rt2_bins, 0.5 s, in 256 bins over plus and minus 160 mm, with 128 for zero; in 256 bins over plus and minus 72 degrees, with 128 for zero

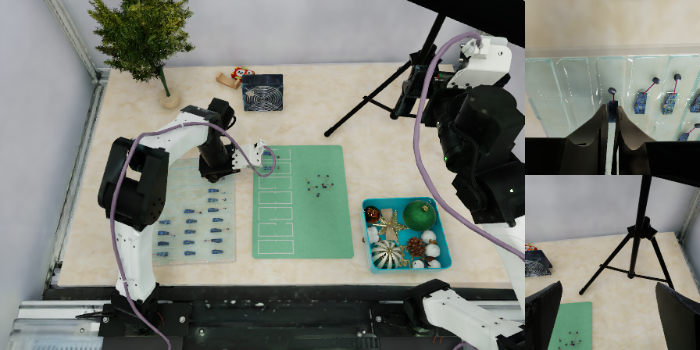R 315 -265 424, 99 -7 -11, -8 -100 -4, 86. L 359 165 25, -2 -20 -98, -100 -4 2, 9. Camera -155 16 959, 49 2 -87, 0 -100 -2

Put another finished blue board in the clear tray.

0 128 128 128 128 128 128 0 128 128 123 128 128 128 245
